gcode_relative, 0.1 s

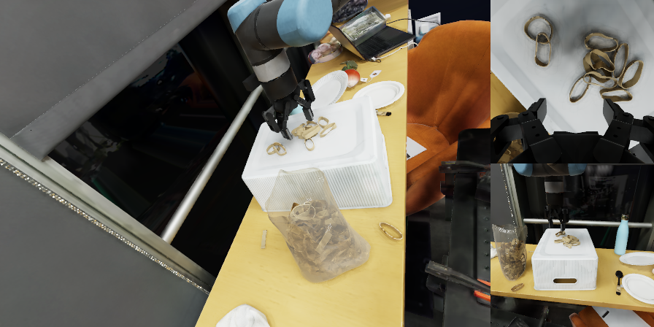R 640 -40 233, 1 0 -100, -36 -93 0, 68. Camera 303 371 583, 69 -44 -57, -72 -51 -48

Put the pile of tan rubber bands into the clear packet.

G91 G1 X-0.3 Y-1.6 Z-0.3 A0.2 B0.0 C-0.3 S68.6
